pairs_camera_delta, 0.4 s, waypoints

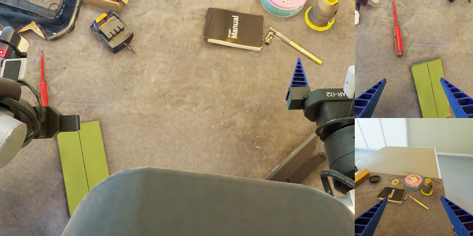R 259 -95 731, -2 -84 55, 100 -3 0, 103. L -254 11 835, 4 -3 100, 100 -5 -4, 103. Camera 902, 0 -29 -96

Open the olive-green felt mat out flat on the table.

L: position x=+51 y=+75 z=-7 rotation rx=-18.5 ry=-3.7 rz=-10.0
